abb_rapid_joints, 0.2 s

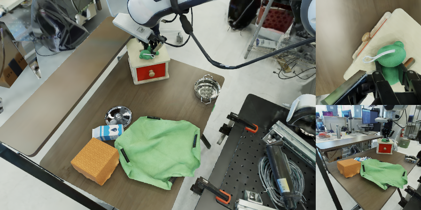R joints -13 48 2 -76 -3 125 85, 726 -151 131, -1 -1 -100, 100 -7 0, 29. Camera 359 363 730, 30 -46 -84, -84 -54 0
MoveAbsJ [-13.2,48.5,2.2,-76.0,-3.2,124.8,84.6], vmax, fine, tool0;
g_MoveTo 28.7;

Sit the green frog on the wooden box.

MoveAbsJ [-13.4,48.8,2.4,-75.6,-2.4,124.4,84.4], vmax, fine, tool0;
g_MoveTo 0.2;
